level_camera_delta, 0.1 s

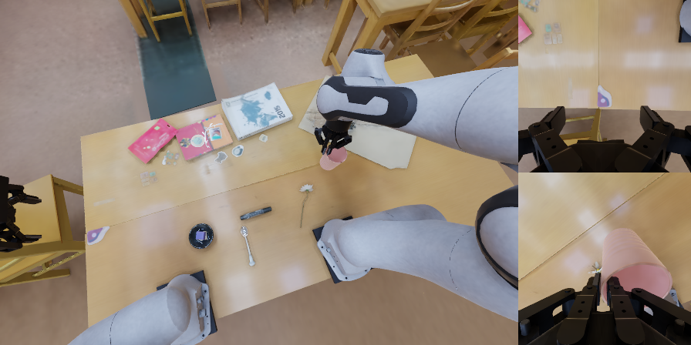R 252 683 317, -5 93 -37, 95 -7 -30, 7. L -545 521 52, 1 100 0, 32 0 -95, 85. Camera 862, 1 95 32, 100 -1 0

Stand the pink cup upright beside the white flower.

R437499485500496500493 L500500500
